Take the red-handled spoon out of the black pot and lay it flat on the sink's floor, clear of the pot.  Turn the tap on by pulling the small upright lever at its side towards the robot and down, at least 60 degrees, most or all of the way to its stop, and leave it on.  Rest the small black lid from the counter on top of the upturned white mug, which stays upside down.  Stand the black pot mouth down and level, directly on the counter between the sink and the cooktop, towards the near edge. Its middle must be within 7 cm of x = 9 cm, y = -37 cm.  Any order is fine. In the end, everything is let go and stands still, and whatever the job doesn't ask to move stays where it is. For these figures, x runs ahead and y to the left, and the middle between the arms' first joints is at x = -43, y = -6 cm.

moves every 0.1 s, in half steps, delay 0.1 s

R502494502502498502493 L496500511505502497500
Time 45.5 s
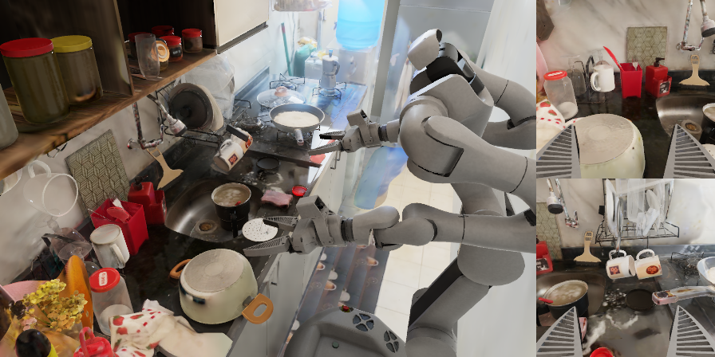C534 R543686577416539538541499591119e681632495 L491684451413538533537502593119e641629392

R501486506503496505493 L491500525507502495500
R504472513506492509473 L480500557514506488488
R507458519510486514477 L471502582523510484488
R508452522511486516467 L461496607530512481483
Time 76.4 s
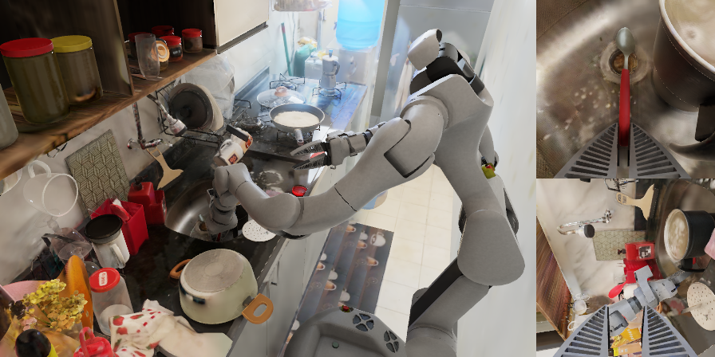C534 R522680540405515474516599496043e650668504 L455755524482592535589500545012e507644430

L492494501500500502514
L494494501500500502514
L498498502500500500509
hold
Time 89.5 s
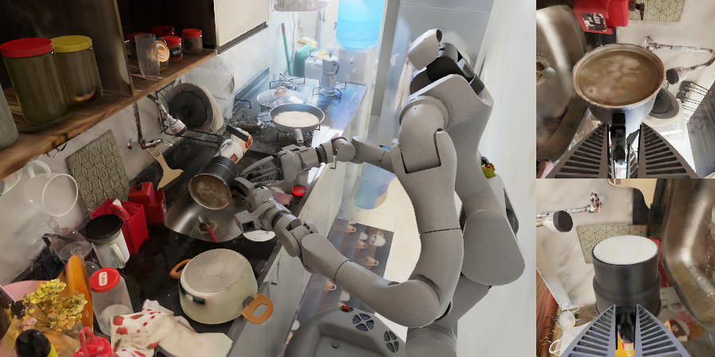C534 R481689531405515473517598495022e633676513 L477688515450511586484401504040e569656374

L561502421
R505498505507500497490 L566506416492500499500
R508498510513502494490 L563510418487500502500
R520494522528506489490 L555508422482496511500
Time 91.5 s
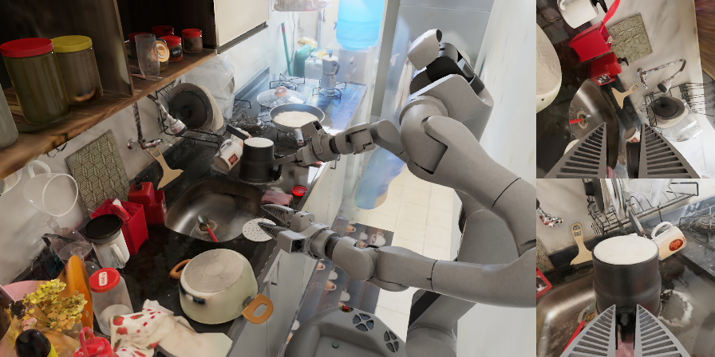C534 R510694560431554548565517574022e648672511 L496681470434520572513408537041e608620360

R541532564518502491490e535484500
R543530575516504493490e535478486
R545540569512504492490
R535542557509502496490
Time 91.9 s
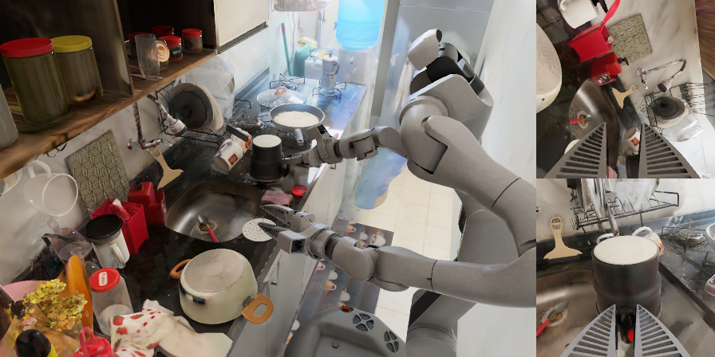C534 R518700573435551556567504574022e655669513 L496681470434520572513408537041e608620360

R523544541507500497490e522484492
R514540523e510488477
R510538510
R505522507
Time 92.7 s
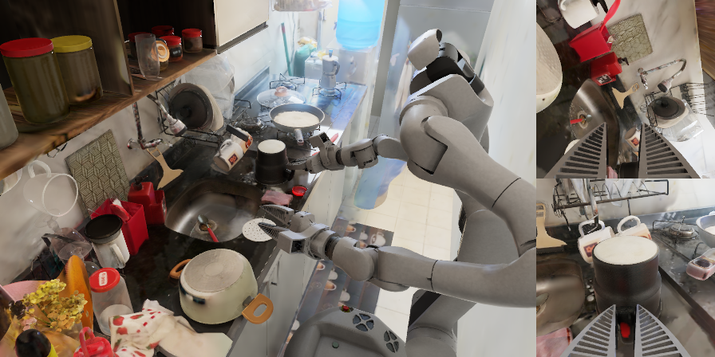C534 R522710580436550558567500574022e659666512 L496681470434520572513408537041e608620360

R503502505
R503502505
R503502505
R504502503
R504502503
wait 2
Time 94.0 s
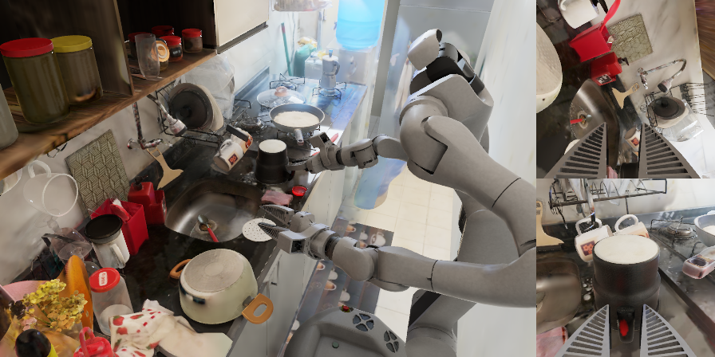C534 R523711582436550558567499574040e659666512 L496681470434520572513408537041e608620360

R496498497
R498498498
hold
R513488486
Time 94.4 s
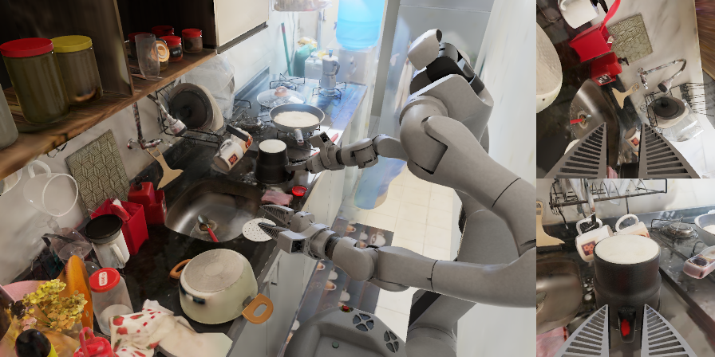C534 R523711581436551558567500574042e659666512 L496681470434520572513408537041e608620360

R529476473
R546466461504500503500
R552458457505500505500
R559452452507500505500e576422473
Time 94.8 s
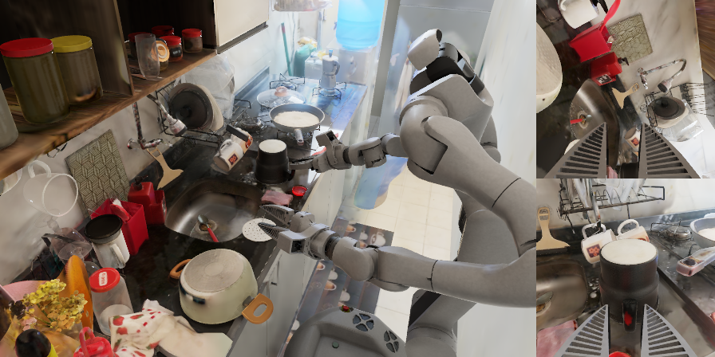C534 R528705575435549558567500574042e666660510 L496681470434520572513408537041e608620360

R564448450507500507500e576410471
R564450447505502507500
R562448446507500507500
R538470468505500505500
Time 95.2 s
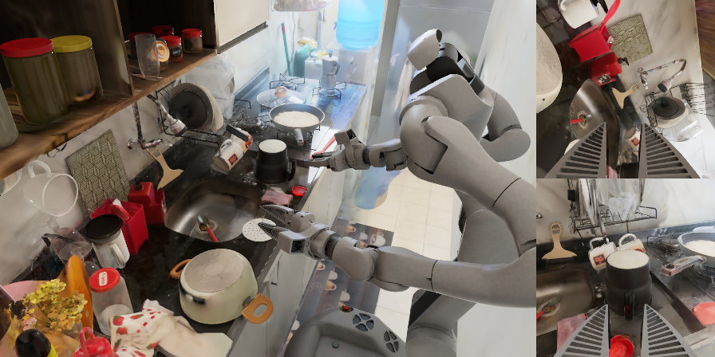C534 R541692564433542562568500574042e681644507 L496681470434520572513408537041e608620360

R516492489e513470486
Re501486482
hold
hold
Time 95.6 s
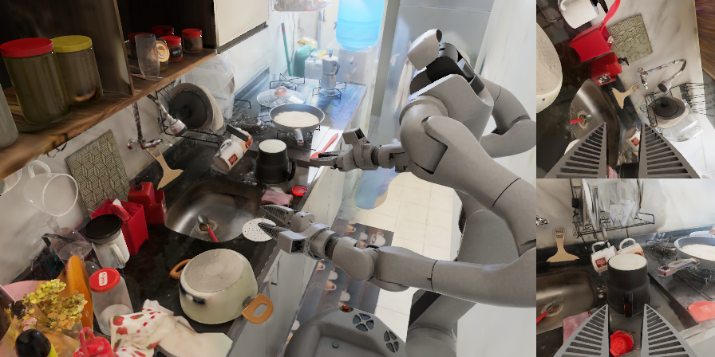C534 R543692562433541562568500574042e684638506 L496681470434520572513408537041e608620360

hold
hold
hold
hold
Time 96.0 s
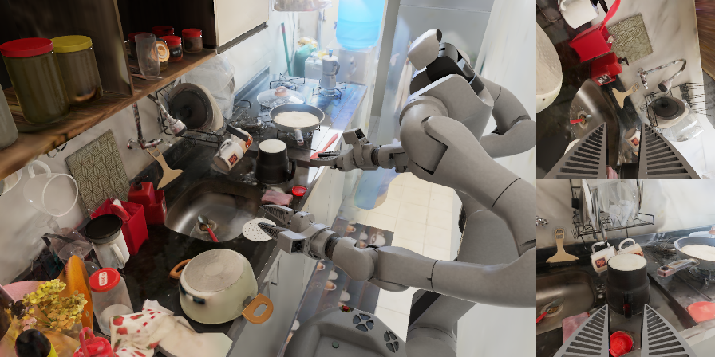C534 R543691562433541562568500574042e684638506 L496681470434520572513408537041e608620360

hold
hold
hold
hold
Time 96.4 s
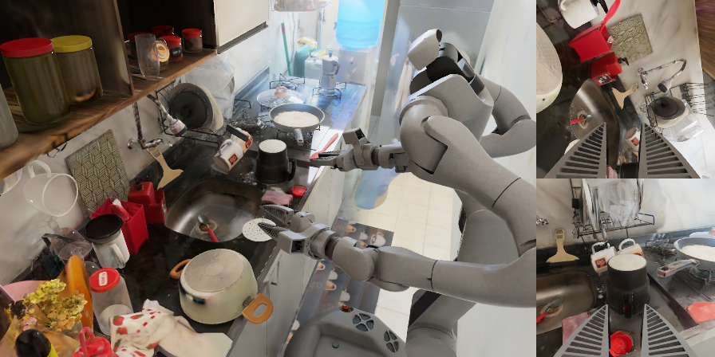C534 R543691562433541562568500574042e684638506 L496681470434520572513408537041e608620360

hold
hold
hold
hold
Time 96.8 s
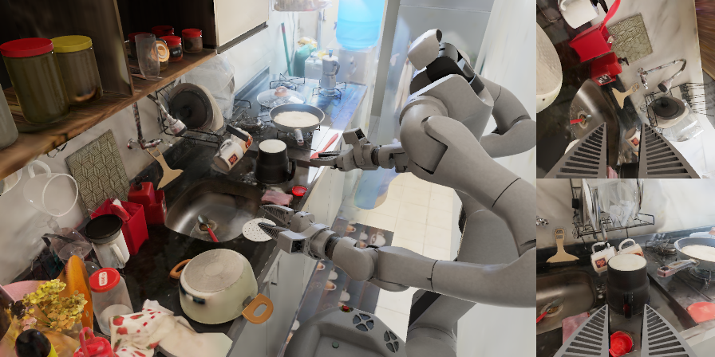C534 R543691562433541562568500574042e684638506 L496681470434520572513408537041e608620360

hold
hold
hold
hold
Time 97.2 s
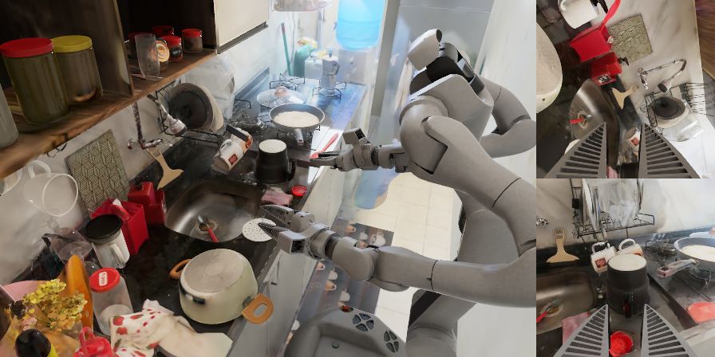C534 R543691562433541562568500574042e684638506 L496681470434520572513408537041e608620360

done
